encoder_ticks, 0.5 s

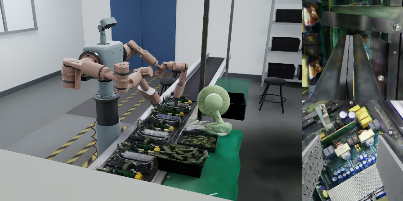R joints -8 79 4 -101 70 60 34, 374 6 203, 21 54 -81, 87 -49 -10, 39. L joints -129 -58 142 -98 -59 107 129, 392 419 71, -21 0 -98, 0 100 0, 0. Camera 946 -1677 893, -32 88 -34, 94 34 0
1959,2947,2093,904,2839,2735,2431,39,581,1391,3664,928,1379,3266,3521,0

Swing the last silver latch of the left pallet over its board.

1959,2947,2093,904,2839,2735,2431,40,527,1374,3674,953,1306,3314,3499,82
